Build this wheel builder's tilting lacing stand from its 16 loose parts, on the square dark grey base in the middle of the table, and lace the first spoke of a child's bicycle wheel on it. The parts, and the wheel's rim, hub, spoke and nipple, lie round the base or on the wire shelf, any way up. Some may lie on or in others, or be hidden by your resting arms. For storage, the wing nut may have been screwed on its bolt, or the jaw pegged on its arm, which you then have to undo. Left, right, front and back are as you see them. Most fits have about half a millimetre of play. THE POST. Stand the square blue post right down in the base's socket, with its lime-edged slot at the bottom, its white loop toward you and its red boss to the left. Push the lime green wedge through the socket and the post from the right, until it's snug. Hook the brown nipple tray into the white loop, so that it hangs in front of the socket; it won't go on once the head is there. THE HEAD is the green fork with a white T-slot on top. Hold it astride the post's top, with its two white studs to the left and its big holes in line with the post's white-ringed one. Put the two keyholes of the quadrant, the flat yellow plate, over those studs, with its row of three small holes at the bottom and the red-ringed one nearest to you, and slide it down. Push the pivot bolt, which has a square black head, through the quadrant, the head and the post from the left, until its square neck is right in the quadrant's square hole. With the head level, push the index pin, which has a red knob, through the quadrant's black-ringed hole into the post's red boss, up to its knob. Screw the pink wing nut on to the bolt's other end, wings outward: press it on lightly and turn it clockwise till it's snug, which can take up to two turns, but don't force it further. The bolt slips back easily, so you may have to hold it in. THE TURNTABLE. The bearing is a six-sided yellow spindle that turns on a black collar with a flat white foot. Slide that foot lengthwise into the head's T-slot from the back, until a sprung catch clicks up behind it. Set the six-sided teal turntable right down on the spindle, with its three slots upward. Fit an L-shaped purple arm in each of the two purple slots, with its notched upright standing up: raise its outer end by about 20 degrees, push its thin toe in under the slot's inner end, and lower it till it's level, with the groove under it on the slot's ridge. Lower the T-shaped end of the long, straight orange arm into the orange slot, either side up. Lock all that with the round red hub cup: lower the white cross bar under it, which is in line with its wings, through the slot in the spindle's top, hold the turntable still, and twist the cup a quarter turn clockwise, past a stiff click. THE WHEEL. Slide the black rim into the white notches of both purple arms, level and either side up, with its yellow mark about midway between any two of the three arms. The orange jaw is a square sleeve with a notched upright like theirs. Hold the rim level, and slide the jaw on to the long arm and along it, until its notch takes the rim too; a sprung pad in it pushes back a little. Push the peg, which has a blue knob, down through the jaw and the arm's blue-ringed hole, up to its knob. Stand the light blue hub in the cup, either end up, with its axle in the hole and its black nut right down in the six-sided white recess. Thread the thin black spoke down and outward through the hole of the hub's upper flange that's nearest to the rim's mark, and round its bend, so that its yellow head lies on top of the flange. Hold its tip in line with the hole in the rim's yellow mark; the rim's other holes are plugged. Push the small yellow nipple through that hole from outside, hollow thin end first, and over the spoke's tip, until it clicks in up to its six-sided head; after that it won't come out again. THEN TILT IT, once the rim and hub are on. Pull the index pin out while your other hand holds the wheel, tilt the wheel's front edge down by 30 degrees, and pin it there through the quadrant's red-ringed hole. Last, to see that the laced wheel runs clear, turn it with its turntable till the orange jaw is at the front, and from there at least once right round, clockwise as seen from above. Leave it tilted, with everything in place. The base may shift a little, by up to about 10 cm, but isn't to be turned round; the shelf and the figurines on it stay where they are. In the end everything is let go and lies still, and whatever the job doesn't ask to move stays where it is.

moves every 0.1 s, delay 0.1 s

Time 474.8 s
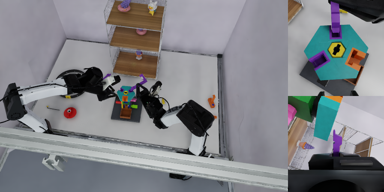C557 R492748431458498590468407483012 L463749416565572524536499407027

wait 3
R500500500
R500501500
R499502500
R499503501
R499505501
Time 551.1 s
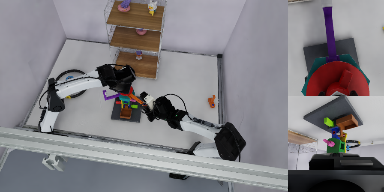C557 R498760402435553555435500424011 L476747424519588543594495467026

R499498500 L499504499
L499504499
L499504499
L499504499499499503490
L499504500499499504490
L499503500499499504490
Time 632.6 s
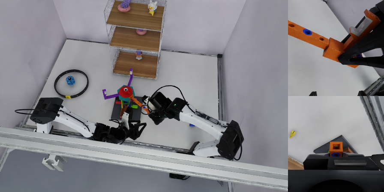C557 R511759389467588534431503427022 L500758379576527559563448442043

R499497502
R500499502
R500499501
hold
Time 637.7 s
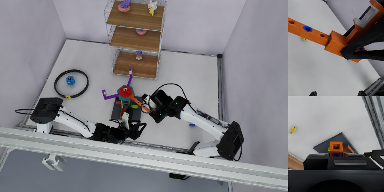C557 R511757390466588534434503425022 L500758379576527559563448442043

R502501498
R502501499
hold
hold
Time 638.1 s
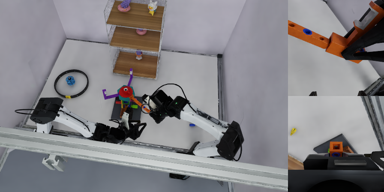C557 R512757389466588533434503425022 L500758379576527559563448442043

hold
R500500500
R499501499
R499501499
R499502498
R498500498
R498500499
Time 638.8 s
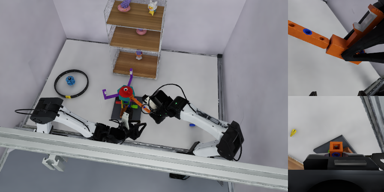C557 R512758389467589532434503425022 L500758379576527559563448442043

R497498500
R497498500
R497498500
R497498500
R498498500
R498498501
R498498501
R499498501
R499498501
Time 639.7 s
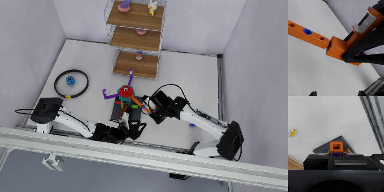C557 R512758389467589532434503425022 L500758379576527559563448442043

R499498502
R499498502
R500498501
hold
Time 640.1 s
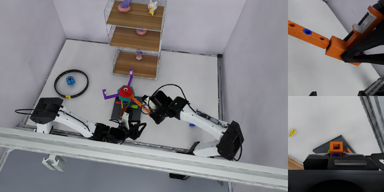C557 R512758389467588533434502425022 L500758379576527559563448442043

hold
R499499502
R498499502
R497499503
R496499504
R495499505
R495499505
R495498505
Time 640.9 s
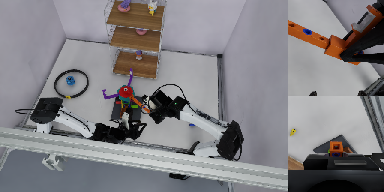C557 R511758389467588533433503425022 L500758379576527559563448442043

R495496504
R495496504
R495496504
R496496504
R496495504
R496495503
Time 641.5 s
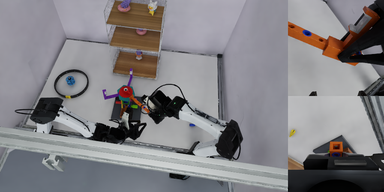C557 R511759390467589532433503425022 L500758379576527559563448442043

R498496502
hold
hold
hold
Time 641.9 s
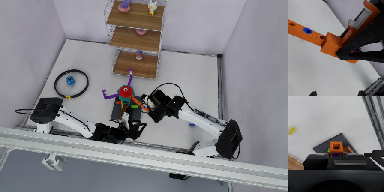C557 R510758390467588533433503425022 L500758379576527559563448442043

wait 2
R495500503
R492499507
R491500507501500501490
R492501507
R493501506
R493501507
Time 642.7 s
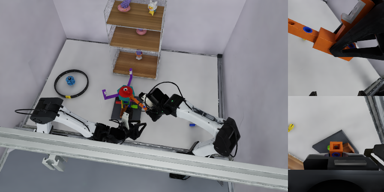C557 R508757392466588534433503425022 L500758379576527559563448442043

R492501508
R492501508
R493500508
R495501506
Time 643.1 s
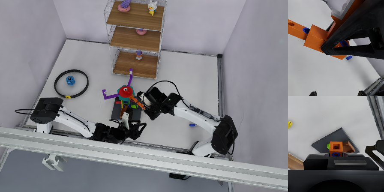C557 R505758394466588534433503425022 L500758379576527559563448442043

R497500505
R499500503
R500500503
R500500503
